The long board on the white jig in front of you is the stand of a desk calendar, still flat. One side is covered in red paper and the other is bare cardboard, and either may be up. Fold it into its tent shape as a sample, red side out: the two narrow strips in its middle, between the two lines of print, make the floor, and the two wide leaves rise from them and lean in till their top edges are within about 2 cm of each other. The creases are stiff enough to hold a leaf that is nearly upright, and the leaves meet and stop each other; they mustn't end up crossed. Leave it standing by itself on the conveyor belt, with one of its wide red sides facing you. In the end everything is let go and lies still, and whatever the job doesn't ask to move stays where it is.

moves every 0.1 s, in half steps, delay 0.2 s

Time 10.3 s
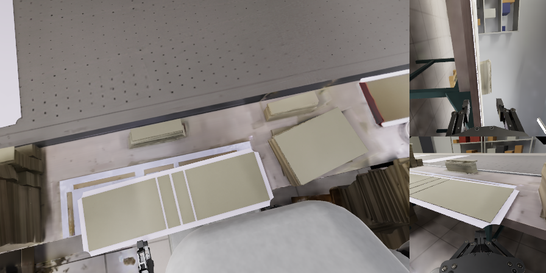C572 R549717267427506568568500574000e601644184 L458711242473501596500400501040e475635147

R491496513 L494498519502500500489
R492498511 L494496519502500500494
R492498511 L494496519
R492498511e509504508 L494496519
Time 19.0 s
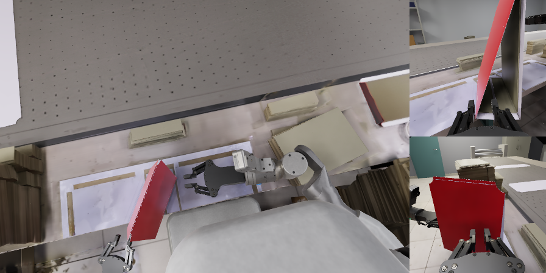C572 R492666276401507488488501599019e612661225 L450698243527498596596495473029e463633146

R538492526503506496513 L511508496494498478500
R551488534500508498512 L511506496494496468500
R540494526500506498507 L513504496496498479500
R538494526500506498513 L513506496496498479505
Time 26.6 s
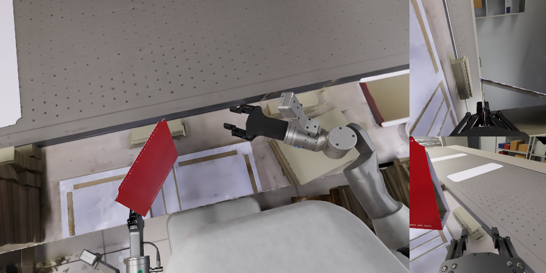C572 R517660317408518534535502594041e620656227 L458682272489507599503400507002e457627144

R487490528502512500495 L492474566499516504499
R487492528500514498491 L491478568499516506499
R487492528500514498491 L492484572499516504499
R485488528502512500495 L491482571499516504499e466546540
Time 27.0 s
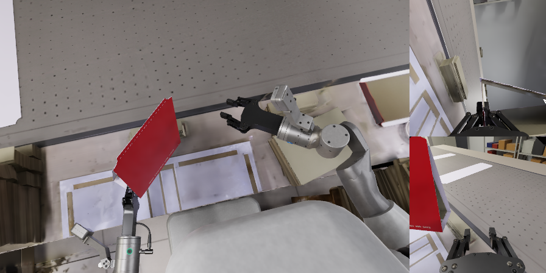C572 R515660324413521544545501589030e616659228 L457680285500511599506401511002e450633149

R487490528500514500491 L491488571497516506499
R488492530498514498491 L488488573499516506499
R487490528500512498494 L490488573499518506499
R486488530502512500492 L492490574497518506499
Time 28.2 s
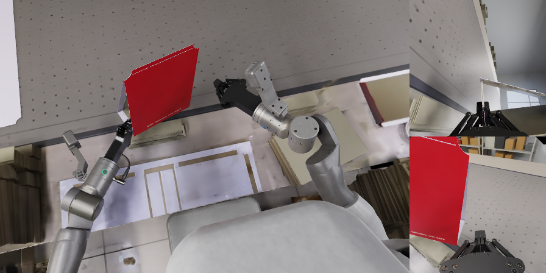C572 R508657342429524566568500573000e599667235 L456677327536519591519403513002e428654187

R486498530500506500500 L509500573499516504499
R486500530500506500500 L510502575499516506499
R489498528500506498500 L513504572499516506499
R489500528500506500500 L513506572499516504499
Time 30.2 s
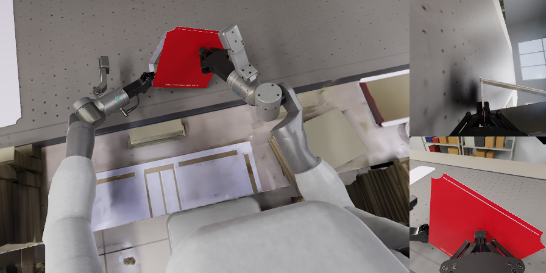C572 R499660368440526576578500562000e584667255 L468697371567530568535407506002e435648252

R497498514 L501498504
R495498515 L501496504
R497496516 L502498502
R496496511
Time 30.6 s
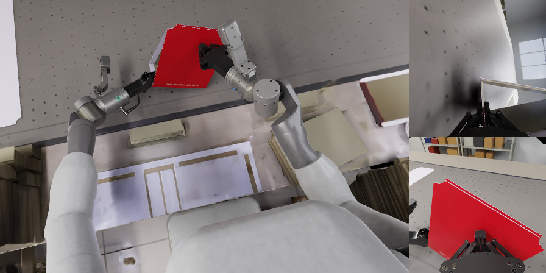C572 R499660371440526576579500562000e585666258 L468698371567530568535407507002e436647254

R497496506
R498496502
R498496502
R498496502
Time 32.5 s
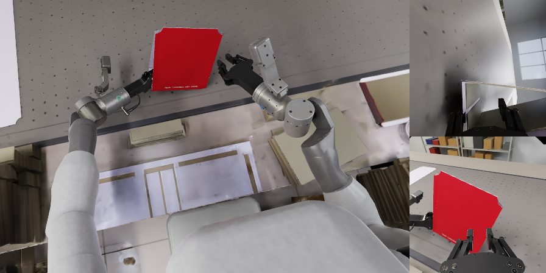C572 R516656355440526576578500562024e600666243 L468698371567529568534406506054e437646255

R550492475500500498514 L500506498500500500511
R548492474500500498526 L483504491
R557486468500500500524 L465504483
R548490474500502498514 L462506485
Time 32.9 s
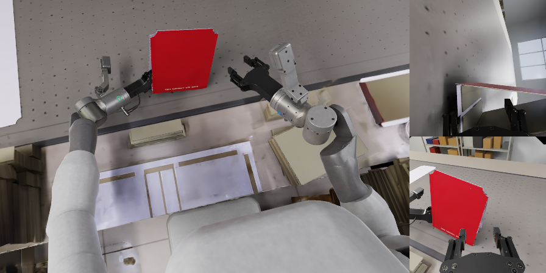C572 R526653350439525575578500562057e606664236 L467698371567529568534406506072e436646255

R523498488 L459504478
R503502494 L453496471
L444484463
L454478463
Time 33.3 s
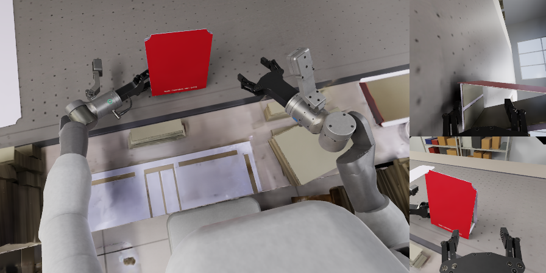C572 R532652347440525576579500562071e610663232 L459698367567529568535406506072e432646252

L464484467
L473488470
L478490476
L481490480
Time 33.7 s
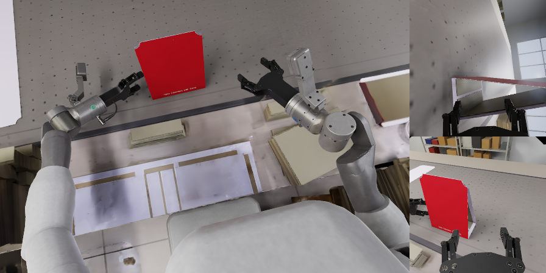C572 R532652347440525576579500562071e610663231 L451693361567529568535406506072e425646245

L485494483
L487496485
L488498486
L488498488e482488488
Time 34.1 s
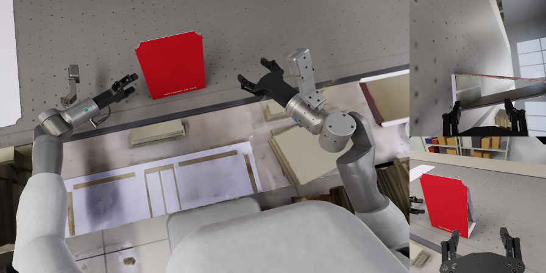C572 R532652347440526576579500562071e611662231 L448690358567529568535406506072e422646241

L488498488e481486490
L488500488
L493498493
L495504493
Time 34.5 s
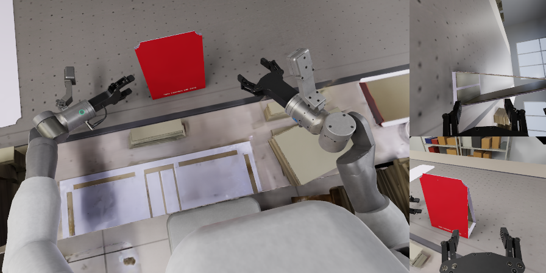C572 R532652347440526576579500562071e611662231 L446689357567529568535406506072e420645239

L497506495
L497506495
L499504496
L499504496
L498504498
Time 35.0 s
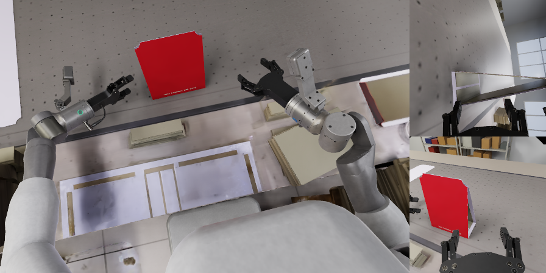C572 R532652347440526576579500562071e611662231 L446689356567529568535406506072e419645238

hold
hold
hold
hold
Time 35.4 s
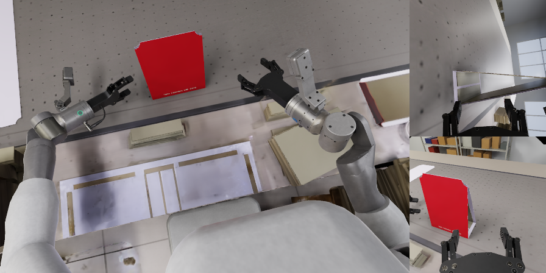C572 R532652347440526576579500562071e611662231 L446689356567529568535406506072e419645238

hold
hold
hold
hold
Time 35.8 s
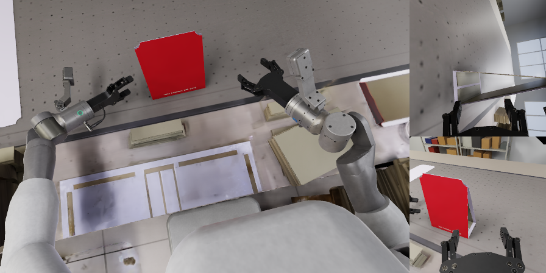C572 R532652347440526576579500562071e611662231 L446689356567529568535406506072e419645238

hold
hold
hold
hold
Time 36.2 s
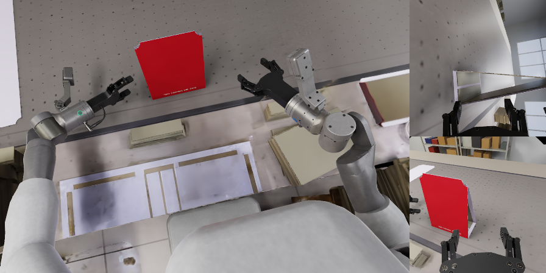C572 R532652347440526576579500562071e611662231 L446689356567529568535406506072e419645238

hold
hold
hold
hold
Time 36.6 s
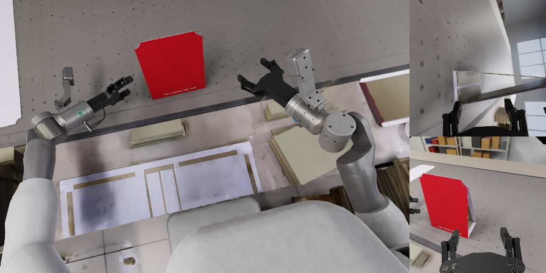C572 R532652347440526576579500562071e611662231 L446689356567529568535406506072e419645238

done
